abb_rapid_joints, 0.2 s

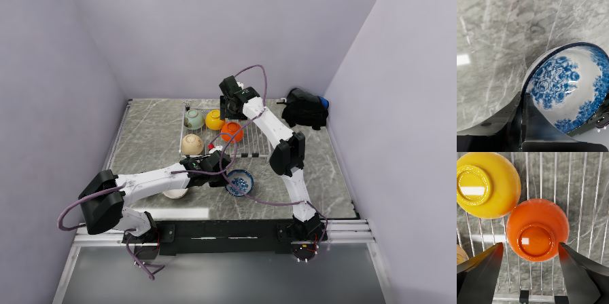R joints 33 135 137 -61 15 28, 477 -32 156, 57 5 -82, 3 -100 -5, 68. L joints -57 86 55 -27 -7 -56, 186 1 92, 39 -38 -84, -7 -92 39, 5. Camera -123 9 855, 51 -2 -86, -2 -100 2
T_ROB_R: MoveAbsJ [32.7,134.9,137.1,-60.7,15.4,27.5], vmax, fine, tool0;
T_ROB_R: g_MoveTo 67.7;
T_ROB_L: MoveAbsJ [-57.5,85.7,54.8,-26.6,-7.2,-55.8], vmax, fine, tool0;
T_ROB_L: g_MoveTo 5.3;

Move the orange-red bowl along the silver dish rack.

T_ROB_R: MoveAbsJ [32.7,135.2,135.7,-61.2,16.2,27.0], vmax, fine, tool0;
T_ROB_R: g_MoveTo 68.7;
T_ROB_L: MoveAbsJ [-56.9,87.3,51.1,-20.5,-7.7,-53.6], vmax, fine, tool0;
T_ROB_L: g_MoveTo 0.0;
